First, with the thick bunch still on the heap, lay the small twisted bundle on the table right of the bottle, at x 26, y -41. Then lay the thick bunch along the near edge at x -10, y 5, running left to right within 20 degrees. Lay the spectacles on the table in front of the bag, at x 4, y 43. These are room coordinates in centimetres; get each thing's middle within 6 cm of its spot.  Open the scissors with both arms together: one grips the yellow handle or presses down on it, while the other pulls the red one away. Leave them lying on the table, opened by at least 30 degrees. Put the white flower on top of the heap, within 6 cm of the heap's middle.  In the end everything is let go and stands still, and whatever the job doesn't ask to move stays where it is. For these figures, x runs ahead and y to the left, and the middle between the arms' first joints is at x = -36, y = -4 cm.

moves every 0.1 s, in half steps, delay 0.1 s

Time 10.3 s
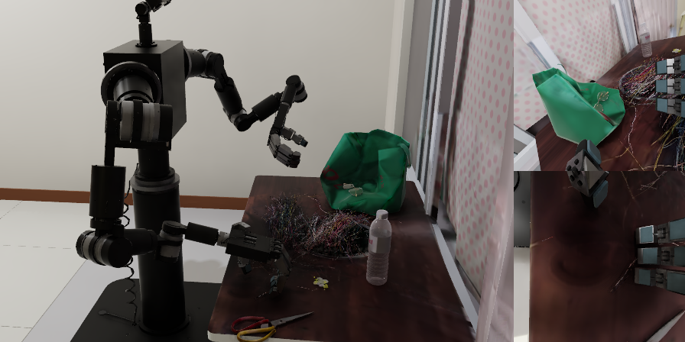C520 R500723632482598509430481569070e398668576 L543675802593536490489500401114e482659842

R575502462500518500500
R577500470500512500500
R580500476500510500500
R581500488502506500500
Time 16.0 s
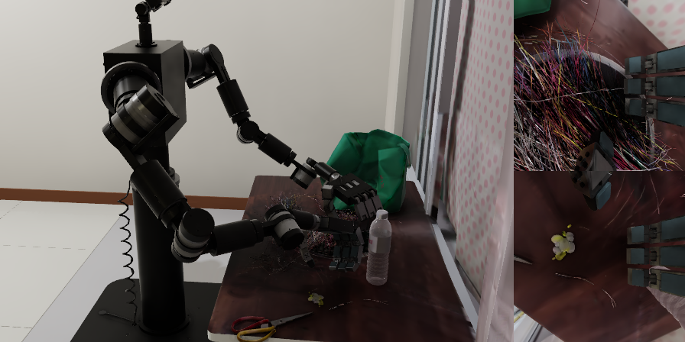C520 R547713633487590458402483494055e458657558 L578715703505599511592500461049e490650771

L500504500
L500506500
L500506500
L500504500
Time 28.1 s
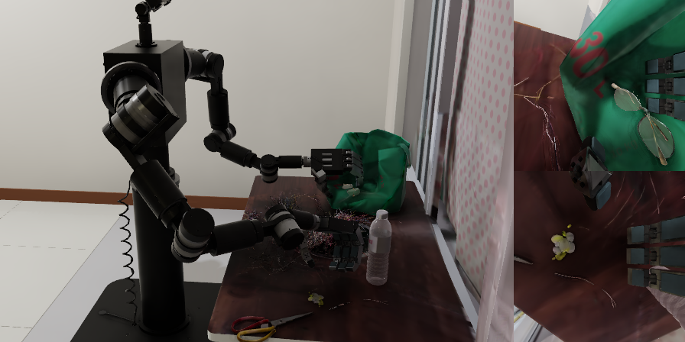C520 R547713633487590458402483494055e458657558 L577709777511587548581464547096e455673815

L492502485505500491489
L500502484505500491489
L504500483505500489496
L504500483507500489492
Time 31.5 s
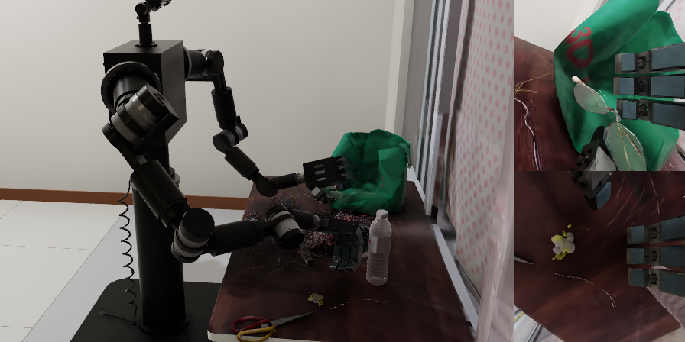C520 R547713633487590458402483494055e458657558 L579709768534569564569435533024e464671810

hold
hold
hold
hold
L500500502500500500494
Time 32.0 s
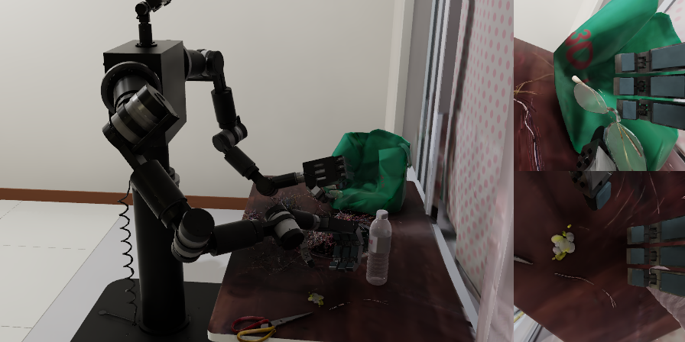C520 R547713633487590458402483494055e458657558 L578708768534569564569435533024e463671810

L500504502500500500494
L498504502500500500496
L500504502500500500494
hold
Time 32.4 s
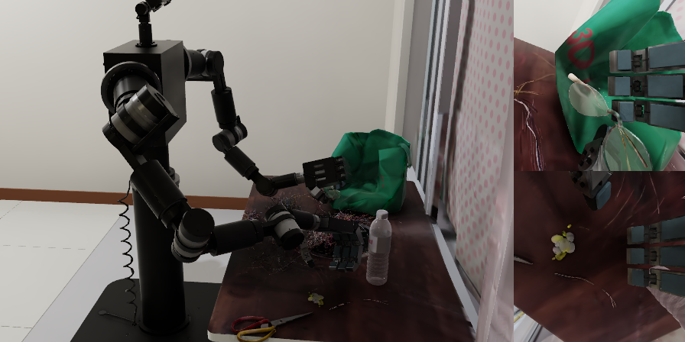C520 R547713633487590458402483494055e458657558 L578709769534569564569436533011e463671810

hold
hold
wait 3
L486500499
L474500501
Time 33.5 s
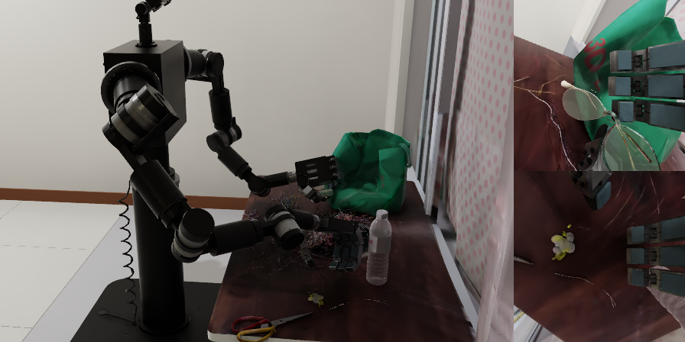C520 R547713633487590458402483494055e458657558 L567709769532571563571438534011e454672814

L426506505495500507500
L425504512495500507500
L428504519497498506500
L430506525497498506500
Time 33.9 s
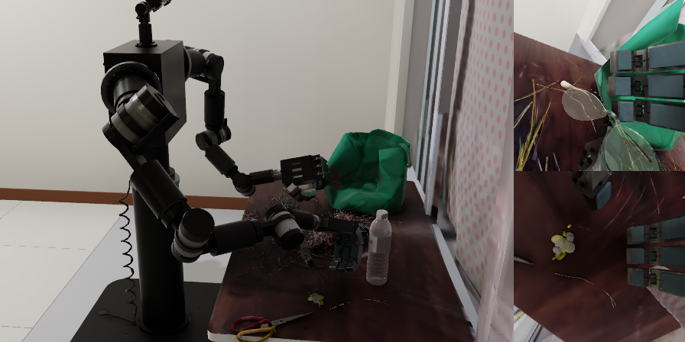C520 R547713633487590458402483494055e458657558 L554710770529574561573442536011e444672819

L435506533497498506500
L442506538499498506500
L454506545499500506500
L463508550496500504500e462484542
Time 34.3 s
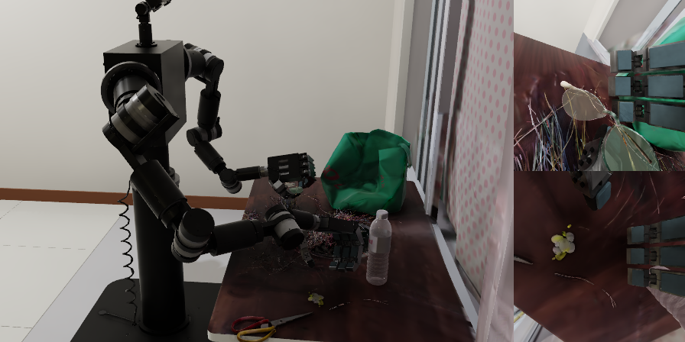C520 R547713633487590458402483494055e458657558 L541710777525576560575446538011e434670827

L473508555498498504500e470484539
L482506558
L494508561498498502500
L500508562
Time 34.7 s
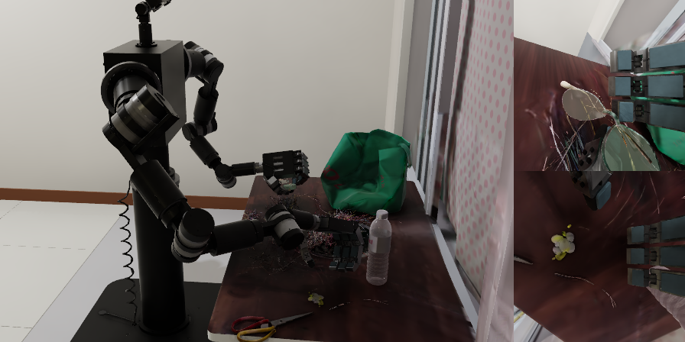C520 R547713633487590458402483494055e458657558 L536712790522578559576449540011e430667837

L506506564498498502500
L510506563
L510506557
L509506551500500502500
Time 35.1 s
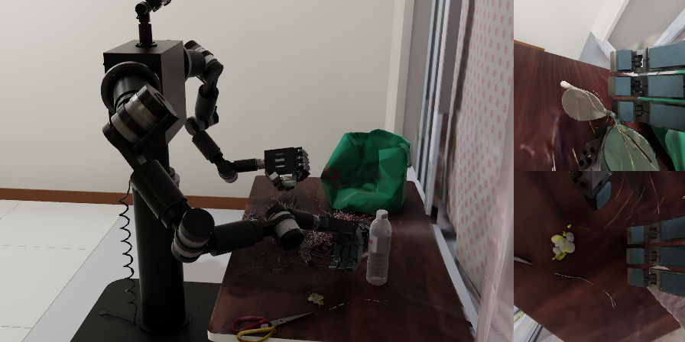C520 R547713633487590458402483494055e458657558 L538713802521579558576450541011e431663845

L511504545
L510506539498498502500e500490520
L510508535e500492516
L509512533498500502500
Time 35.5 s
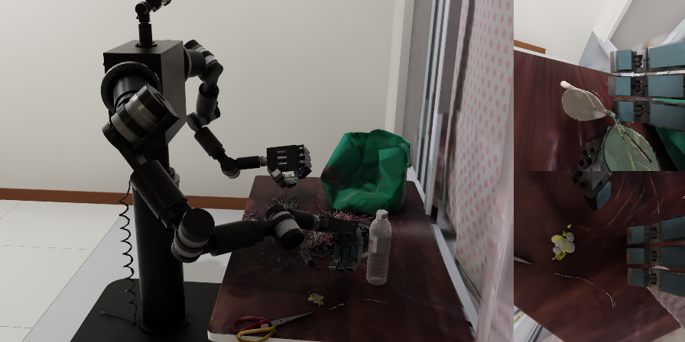C520 R547713633487590458402483494055e458657558 L540714811519580557576451543011e432660851

L511518529496502502500
L513522525494502505500
L514524517496500504500
L513524511496500504500
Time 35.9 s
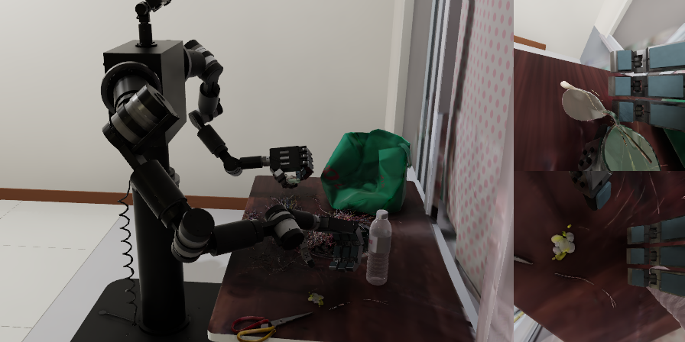C520 R547713633487590458402483494055e458657558 L543719817517582554578455544011e435659855

L511518507
L507512505496502502500
L504506502
hold
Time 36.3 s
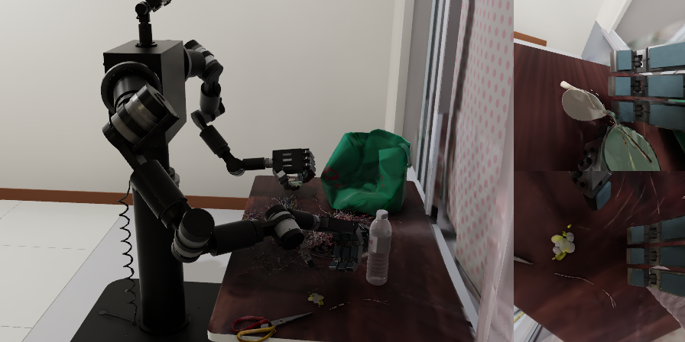C520 R547713633487590458402483494055e458657558 L544721818516584552579457544011e437659855

hold
hold
L500506500493500509500
L500510500486502518500
L502510502479502528507
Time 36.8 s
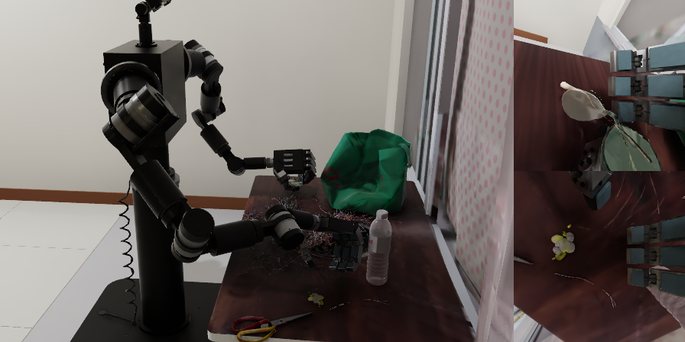C520 R547713633487590458402483494055e458657558 L545723818512587549581463545011e438657857

L502510502476500537507
L504510500474500539511
L504510500472502539511
L502498498475500535514
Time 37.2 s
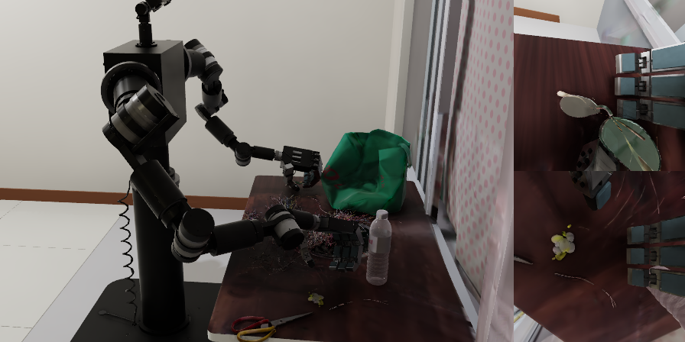C520 R547713633487590458402483494055e458657558 L546725818486594530587498549027e442651865

L500486496481500530513e529474527
L495484492488500519517e522478522
L493484491493500509513
L489488491500500500518
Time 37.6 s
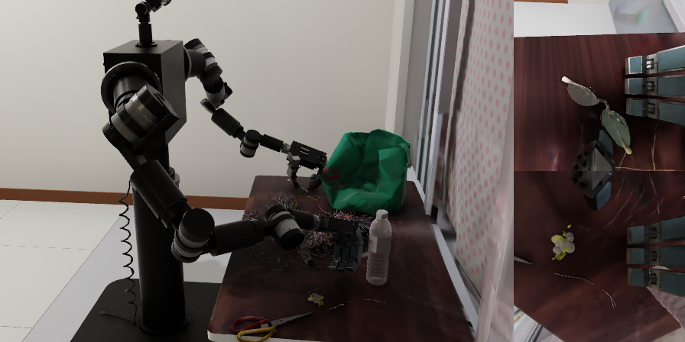C520 R547713633487590458402483494055e458657558 L546722818472594522586514549052e446647869

L483490490503500494514
L481492488505500489518
L477496486507500489513
L481492488505500491512
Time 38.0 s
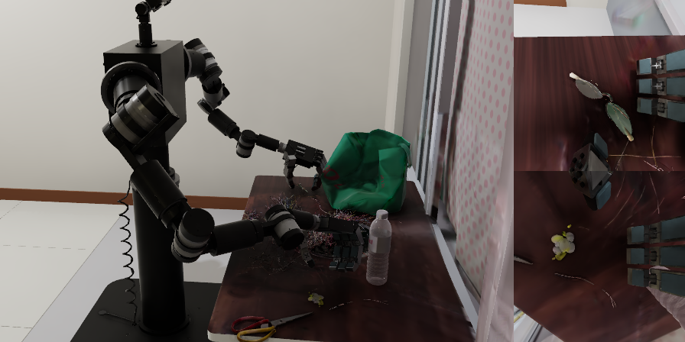C520 R547713633487590458402483494055e458657558 L541720815478594525587507548082e442648868

L485490491503500494508
L491494495
hold
hold
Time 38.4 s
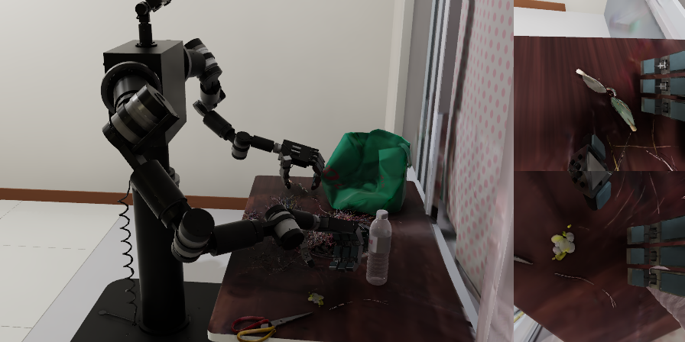C520 R547713633487590458402483494055e458657558 L540719814481594527587504549088e438649867

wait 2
R494502484 L498480500
R489504469500500502500 L494462499
R480508442 L488442497
R474508422500500504500 L483430496
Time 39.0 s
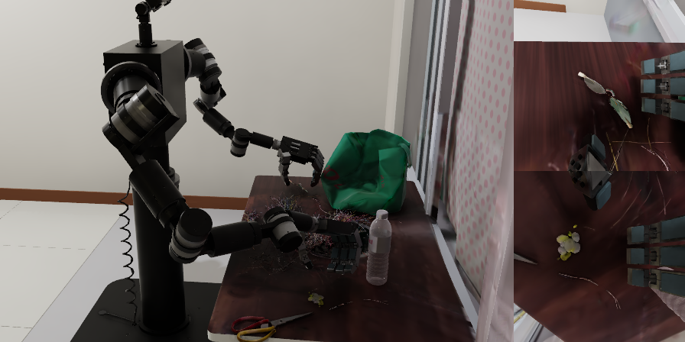C520 R545714629486590458402482493055e456656555 L538713813481594527587504549089e439647869

R471510414 L476440480496502502500
R472508416 L469456467496506502500
R475508434502502504500 L461476448494510501500e479506492
R481508452 L455490434494512501500e466520479
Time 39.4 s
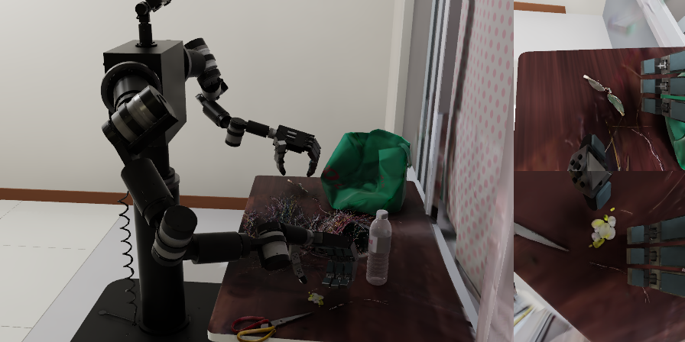C520 R539717611484589458402480493055e448652544 L532701807481595526589505545089e439644872

R489516471 L451496408492516499513
R494526482 L449494389490520499513
R495528492 L463494375490520499500
R496522500 L479496367488520499500e493560426
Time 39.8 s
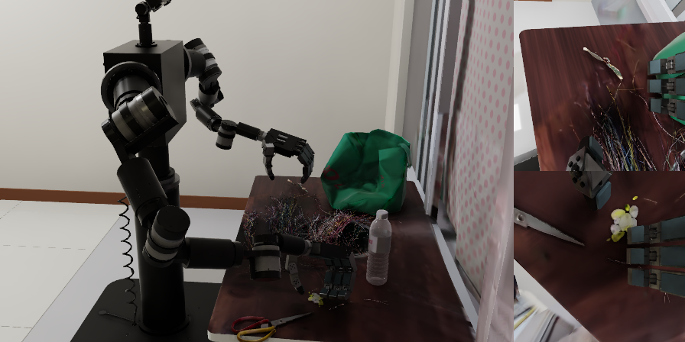C520 R538720606484590458402480494055e445651542 L523701788484596523594508534101e435650866

R498512502 L495496366488520499515
R498504502 L503496365490520499515
L509496385490516499500
L508496403492512499500
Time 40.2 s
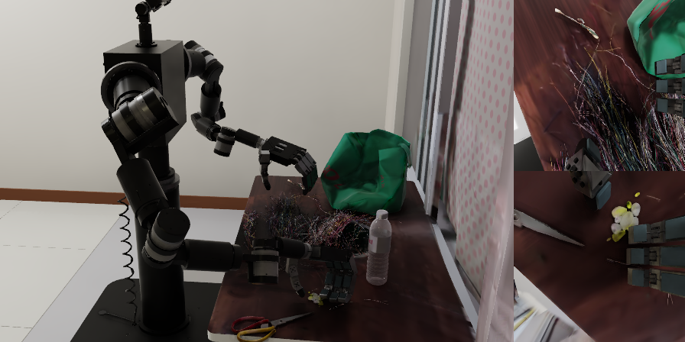C520 R538721606485590459402480494055e444652543 L521701758488598517598509517114e438662849

L505498433496508498500
L501496454496506500500
L502498480
L501500494
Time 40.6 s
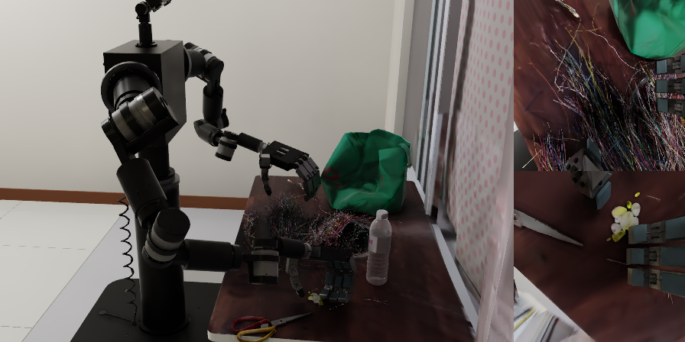C520 R538722606485590459402480494055e444652543 L522700748489598515599509513114e441666842

hold
hold
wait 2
R482500502
R464500504
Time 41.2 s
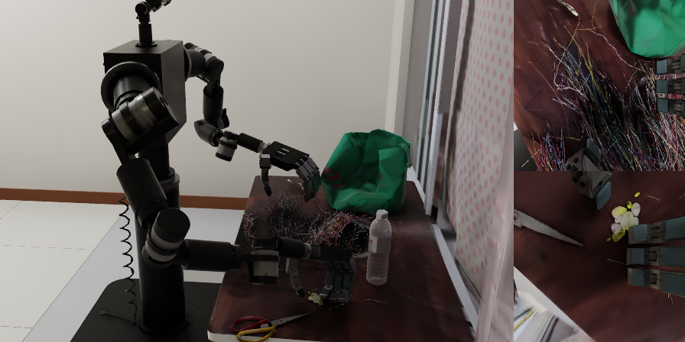C520 R538722606484590459402480494055e443652543 L522700748489598516599509513114e441666842

R444502504
R434502503
R430502503
R430502503
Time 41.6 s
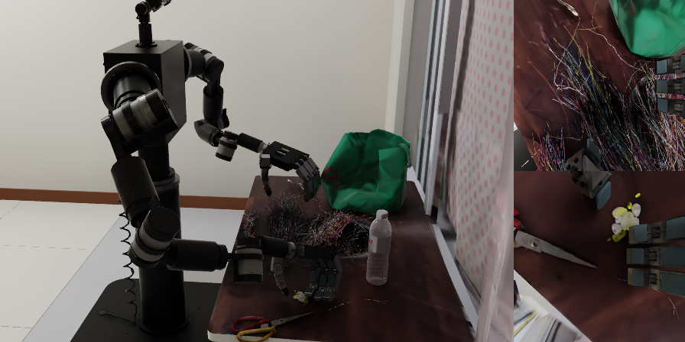C520 R526722608484590459402480494055e437649538 L522700748489598516599509513114e441666842

R430502503
R430502503
R430502503
R430502503
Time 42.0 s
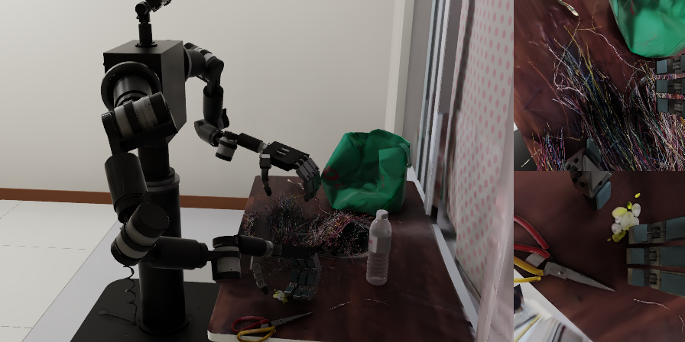C520 R511722609484590459402480494055e429644533 L522700748489598516599509513114e441666842

R430502505
R430502505
R428502505
R428502505e430498507
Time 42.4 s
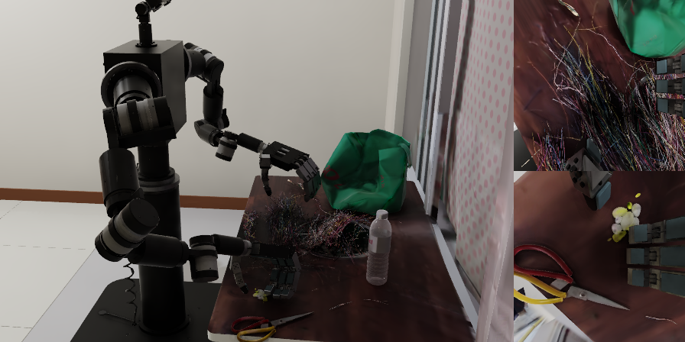C520 R497722610485590459402481494055e422640529 L522700748489598516599509513114e441666842

R428502507e423502514
R426506501
R444502504
R460502502
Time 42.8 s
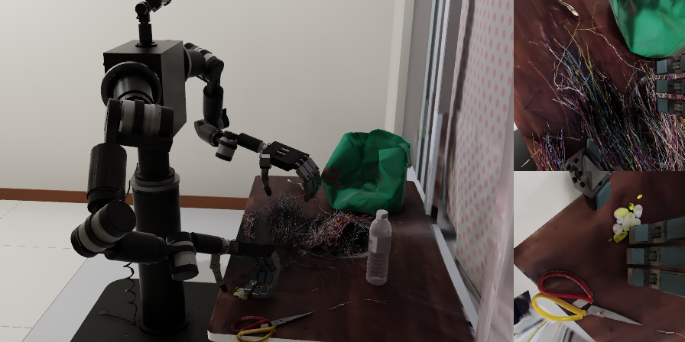C520 R481722612484590459402480494055e410638530 L522700748489598516599509513114e441666842

R480502500
R494500501
hold
hold
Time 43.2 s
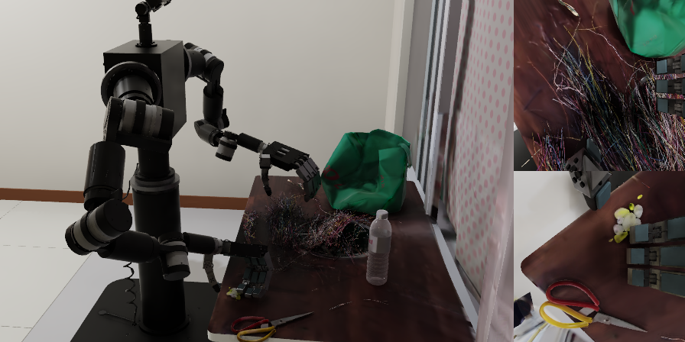C520 R479722612484590459402480494055e408637529 L522700748489598516599509513114e441666842

hold
hold
R488502499500500496500
R474504501501500492500
R474506501504498481500
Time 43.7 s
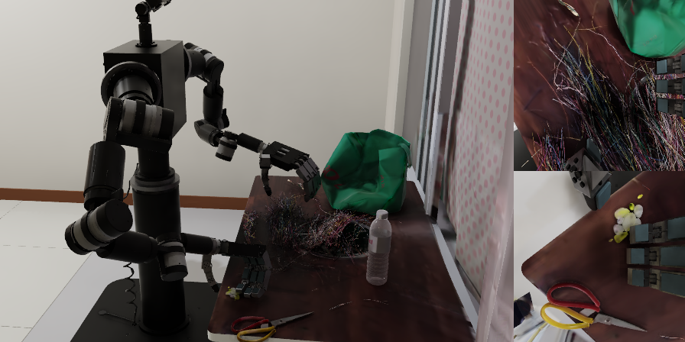C520 R477722613486590460402482494055e408636529 L522700748489598516599509513114e441666842

R482506500503498474500
R488506497503500468500
R486508499507500467500
R482510504507498467500
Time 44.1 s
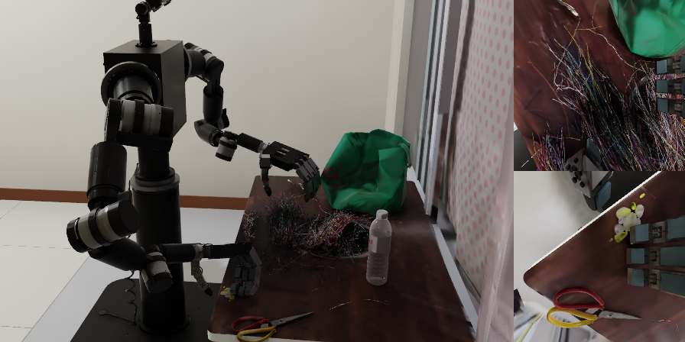C520 R473724612504593462400502494055e409635527 L522700748489598516599509513114e441666842

R484508504507498465500
R484508504507500467500
R486508503505500471500
R484508506507498465500
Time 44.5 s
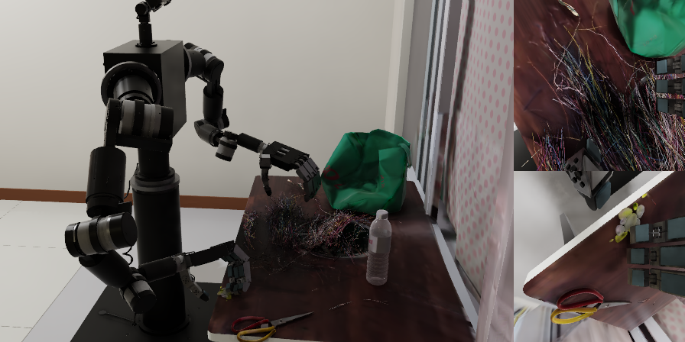C520 R470726612527590466404526493055e405641532 L522700748489598516599509513114e441666842

R482510504510498459500
R482510506508496463500
R487506507507498467500
R491504507506498477500e477536553
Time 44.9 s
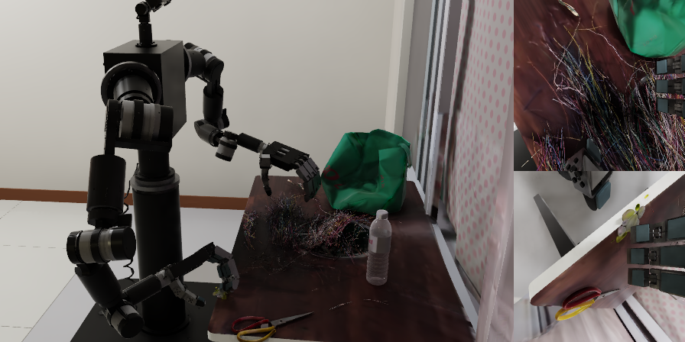C520 R466728612553580472416554494055e402651543 L522700748489598516599509513114e441666842

R493504507505498485500e478524540
R496504500499500492500
hold
hold
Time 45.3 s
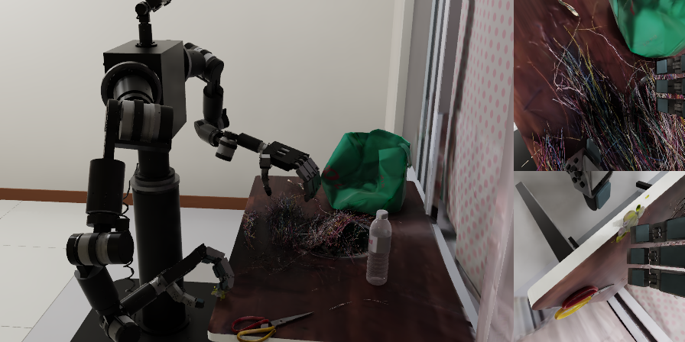C520 R465728613559576473420559494055e399656549 L522700748489598516599509513114e441666842

hold
R507498505500500500489
R511496511500500500489
R513498511500500502495
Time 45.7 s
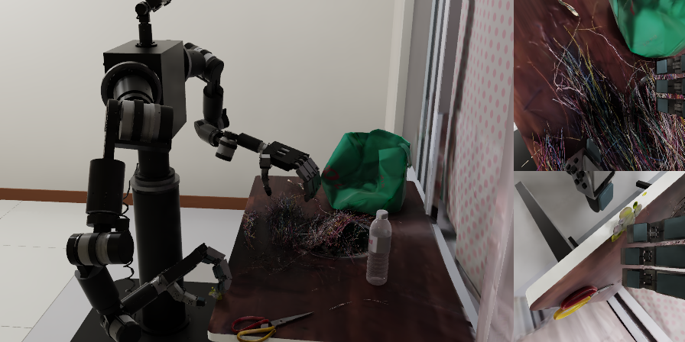C520 R466728614558577473420559494043e399656549 L522700748489598516599509513114e441666842

R515498511500500500491
R513500511500500500496
R511500509500500500493
R509498509500500500495
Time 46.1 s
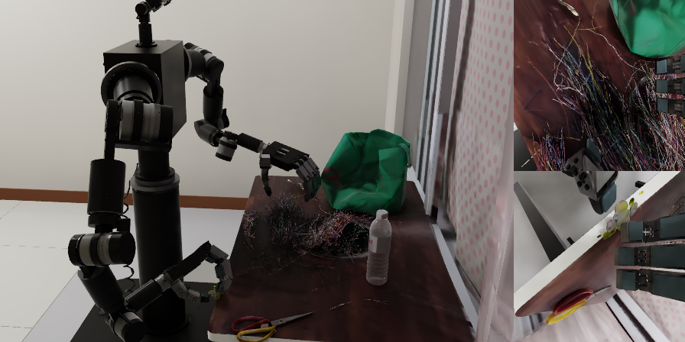C520 R469728616558577473419559494028e400656550 L522700748489598516599509513114e441666842

R509498509500500500493
R509498509500500500496
R511496509500500500493
R509496507500500500496
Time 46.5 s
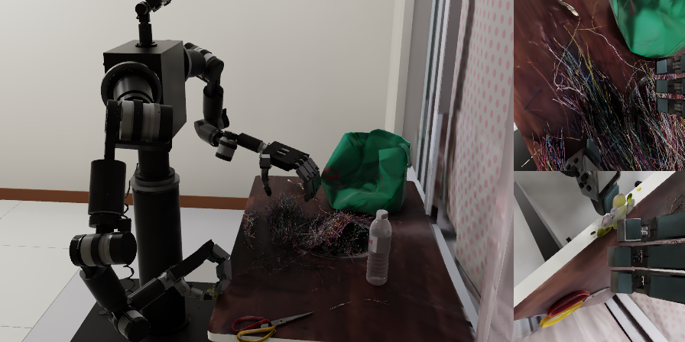C520 R470728618558577473419559494014e401657550 L522700748489598516599509513114e441666842

R509498507500500500495
R506498503500500500496
R504496502500500500493
hold
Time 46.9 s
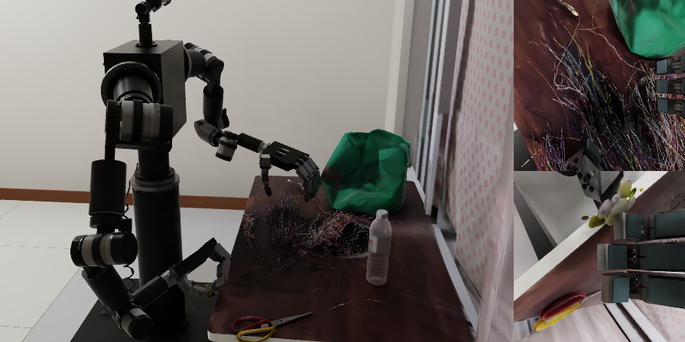C520 R472727620558577474419559494000e402657550 L522700748489598516599509513114e441666842

R500496500
R500494500
R500492498
R498488498
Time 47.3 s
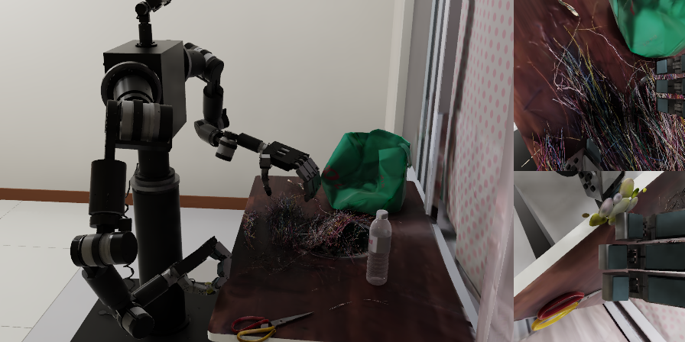C520 R472726620558577474419559494000e402656549 L522700748489598516599509513114e441666842

R498484498
R500478500
R502474500
R502466498
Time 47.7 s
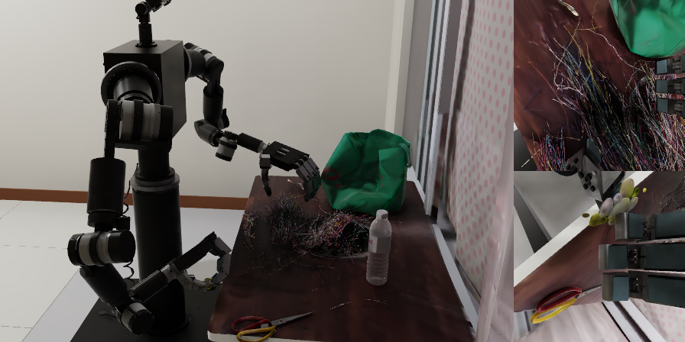C520 R472722620558577474419559494000e401654546 L522700748489598516599509513114e441666842

R502460498
R506462499
R508466501
R508476501
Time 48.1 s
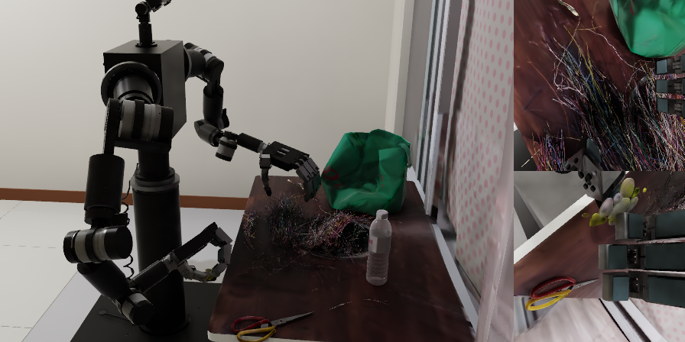C520 R473714620558577474419559494000e401650542 L522700748489598516599509513114e441666842

R506484501
R504492500
hold
hold
